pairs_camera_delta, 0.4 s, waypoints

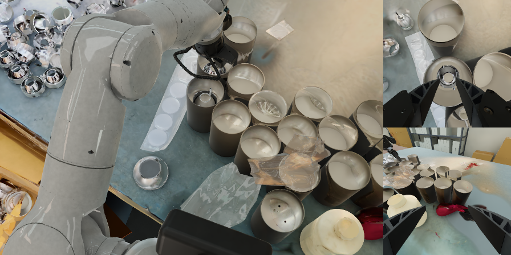R 487 244 708, 0 -48 88, 100 -1 0, 89. L 60 -180 1013, 17 25 95, 76 59 -28, 44. Camera 989, 0 -44 -90

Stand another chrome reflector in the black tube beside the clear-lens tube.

L: position x=+1 y=-18 z=-39 rotation rx=-0.1 ry=+0.4 rz=-0.1 grip=-1
